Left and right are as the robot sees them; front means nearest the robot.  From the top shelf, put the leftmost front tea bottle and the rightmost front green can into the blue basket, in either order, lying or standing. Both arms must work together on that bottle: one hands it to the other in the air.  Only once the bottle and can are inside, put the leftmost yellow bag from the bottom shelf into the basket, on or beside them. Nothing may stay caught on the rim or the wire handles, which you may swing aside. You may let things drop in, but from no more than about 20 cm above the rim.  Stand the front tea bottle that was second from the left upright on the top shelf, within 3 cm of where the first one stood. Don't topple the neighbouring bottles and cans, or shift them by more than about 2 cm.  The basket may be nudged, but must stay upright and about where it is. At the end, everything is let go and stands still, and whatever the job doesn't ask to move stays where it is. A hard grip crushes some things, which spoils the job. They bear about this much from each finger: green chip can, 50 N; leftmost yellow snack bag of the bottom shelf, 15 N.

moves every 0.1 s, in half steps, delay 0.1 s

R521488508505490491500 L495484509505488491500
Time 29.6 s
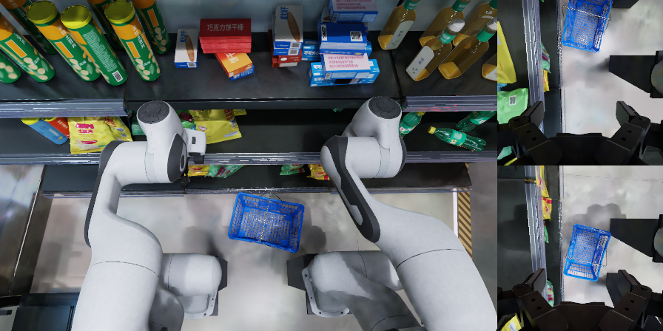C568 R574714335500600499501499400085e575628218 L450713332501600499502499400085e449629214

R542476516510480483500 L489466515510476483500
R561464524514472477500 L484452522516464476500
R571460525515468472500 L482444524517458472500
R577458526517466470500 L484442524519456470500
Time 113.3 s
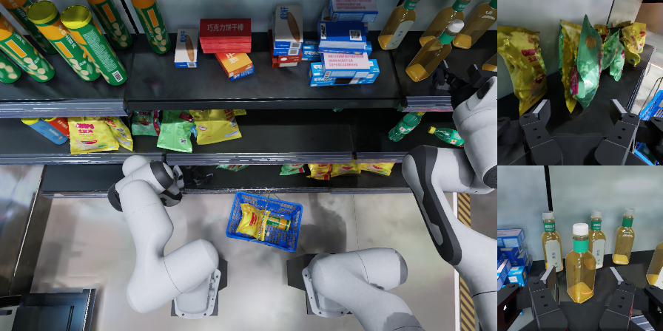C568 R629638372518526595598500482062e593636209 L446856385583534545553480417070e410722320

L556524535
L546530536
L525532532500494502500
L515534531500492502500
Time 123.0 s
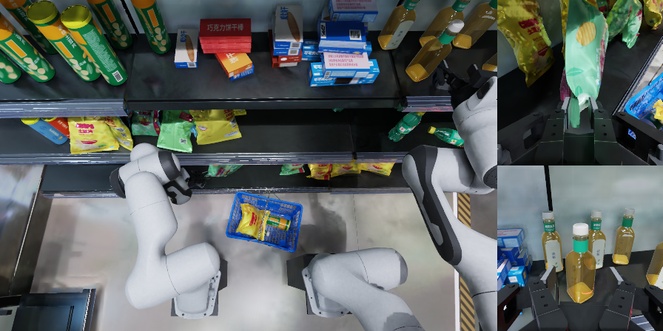C568 R629638372518526595598500482062e593636209 L443860379566560545561491422021e418709326

L502498504
L500500504
L500500504
L500500504
L500500504
L500500504
L500500504
L500500504
L500500504
L500500504
L500500504
L500500504
L500500504
hold
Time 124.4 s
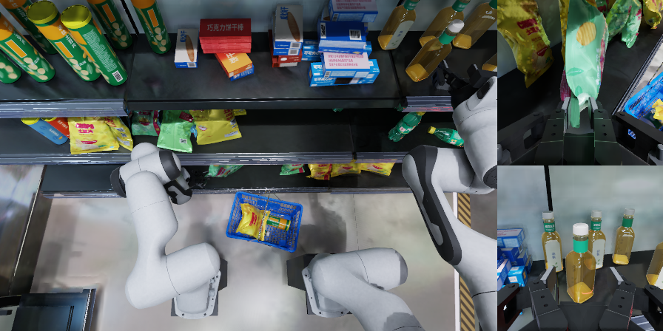C568 R629638372518526595598500482062e593636209 L443859379566560545561491421021e418708327

hold
hold
hold
hold
hold
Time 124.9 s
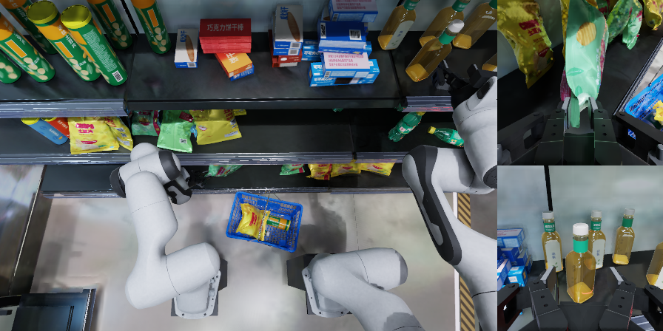C568 R629638372518526595598500482062e593636209 L443859379567559546562491422021e418709327

hold
hold
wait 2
L500500500500500500540
L500500500500500500540
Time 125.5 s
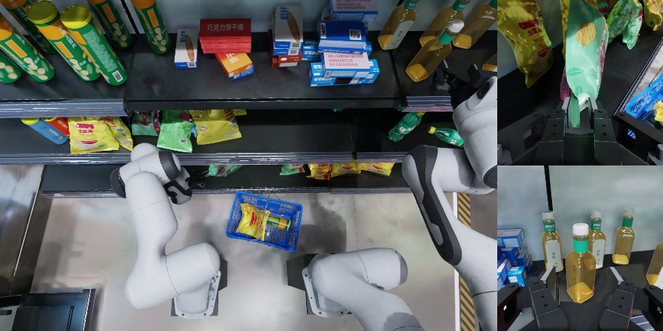C568 R629638372518526595598500482062e593636209 L443860379567559546562491422022e418709326

L500500498500500500540
L500500498500500502534
L500500498500500502525
L500500498500500502515
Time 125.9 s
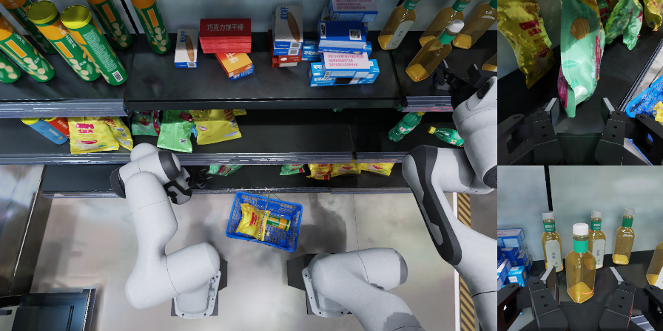C568 R629638372518526595598500482062e593636209 L443859379567559546562491422055e418709326

L500500498500500502506
hold
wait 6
L482496486
L465490473
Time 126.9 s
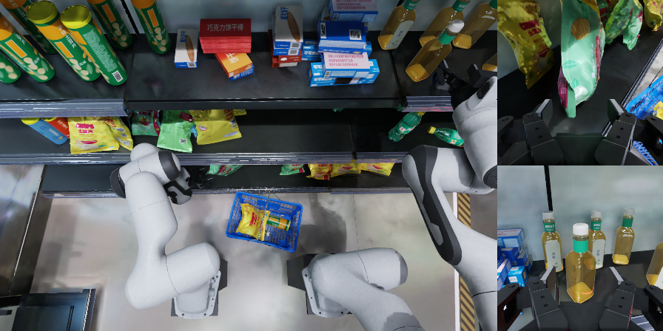C568 R629638372518526595598500482062e593636209 L443859379567559546562491422066e417709326

L448484461
L437478454
L437472448
L446468447500504496500
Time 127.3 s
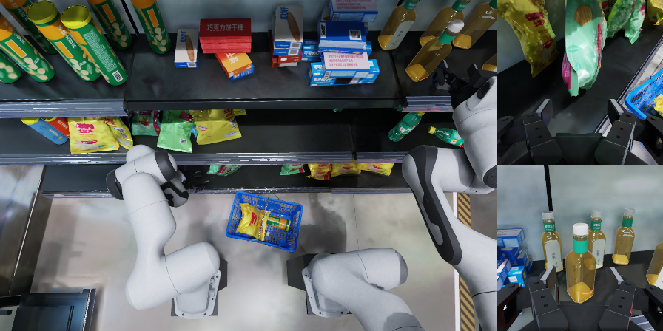C568 R629638372518526595598500482062e593636209 L436860375564561547564492423066e415708325

L461466450501506494500
L478470464501508494500
L487472469501508494500
L489474471502508496500
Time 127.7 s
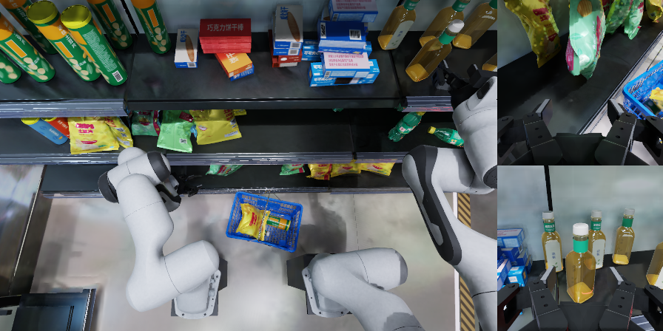C568 R629638372518526595598500482062e593636209 L429859369564561547564492424066e410706323

L489476471500506496500
L489476473500506496500
L489476475501506494500
L490476477501506494500
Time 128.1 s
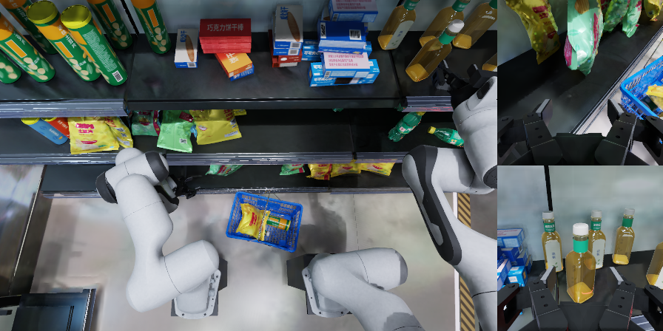C568 R629638372518526595598500482062e593636209 L427858366564561547564492424066e409705323

L490476477501506494500
L488476477501506494500
L492478481502508496500
L497478486502508496500
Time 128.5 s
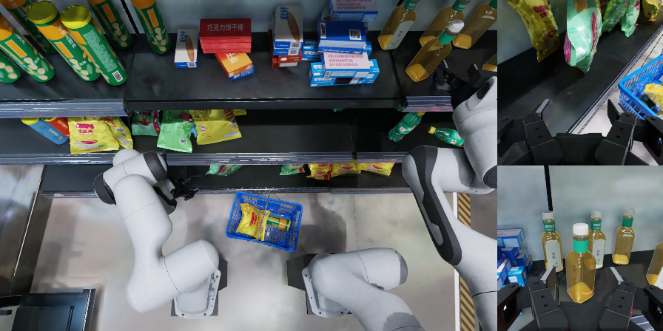C568 R629638372518526595598500482062e593636209 L425858364564561547564492424066e408704322

L501478490502506496500
L503480492501506494500
L503480492501506494500
L503480492501506494500
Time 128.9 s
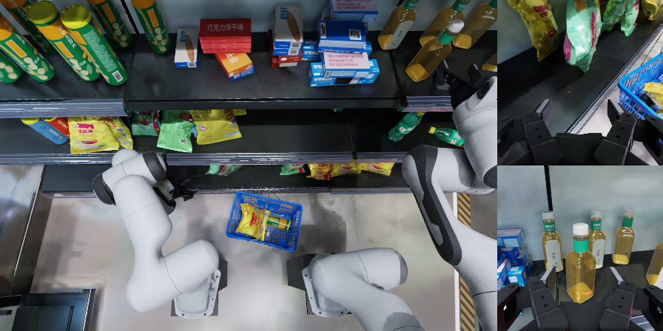C568 R629638372518526595598500482062e593636209 L425857363564561547564492423066e408704322

L501484492502504496500
L499488494
L500494498
hold
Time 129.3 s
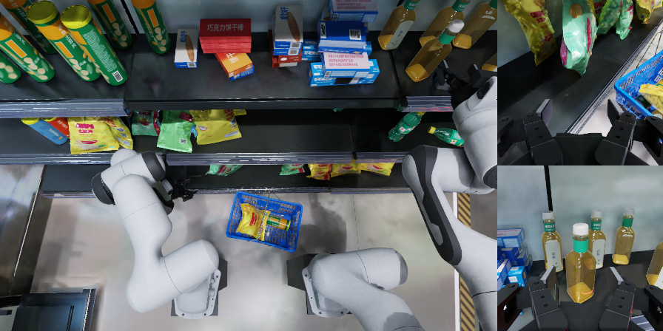C568 R629638372518526595598500482062e593636209 L425855362566559546562492422066e408703322

hold
hold
hold
hold
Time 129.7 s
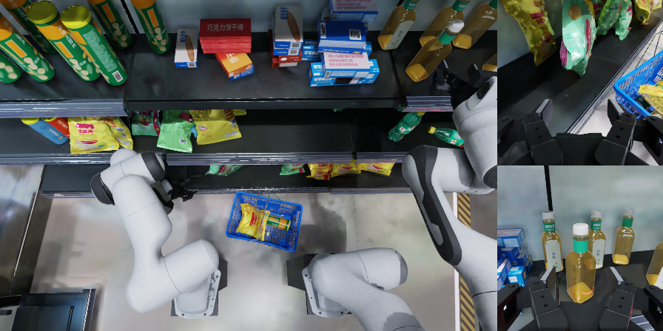C568 R629638372518526595598500482062e593636209 L425855362566559546562492422066e407702322

hold
hold
hold
hold
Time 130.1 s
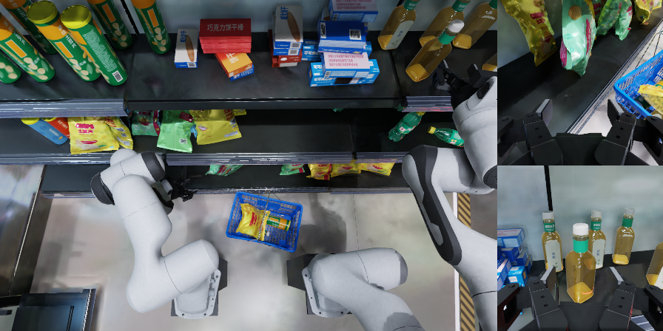C568 R629638372518526595598500482062e593636209 L425855362566559546562492422066e407702322

hold
hold
hold
hold
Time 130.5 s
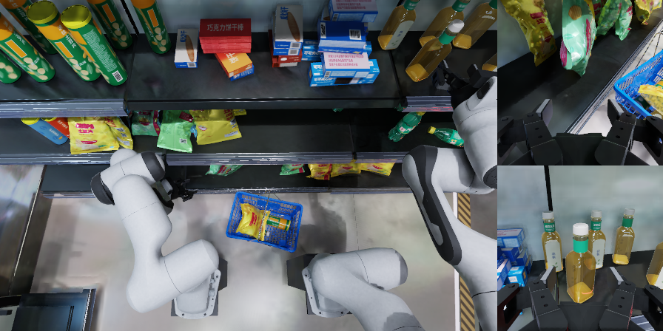C568 R629638372518526595598500482062e593636209 L425855362566559546562492422066e407702322

done
